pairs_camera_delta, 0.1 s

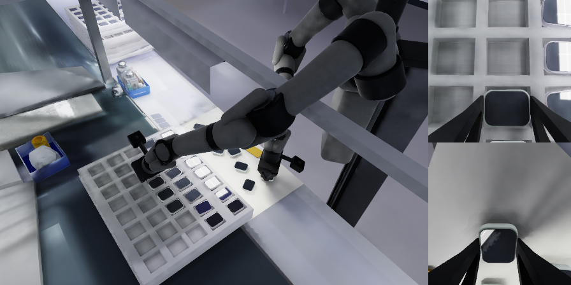R 189 113 1074, 0 70 72, -34 67 -66, 36. L -219 87 991, -35 24 91, 79 -44 42, 47. Camera 846, 0 -70 -71

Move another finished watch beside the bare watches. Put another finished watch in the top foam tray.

R: position x=+0 y=+0 z=+0 rotation rx=+0.1 ry=-0.1 rz=+0.0 grip=+13 | L: grip=+12
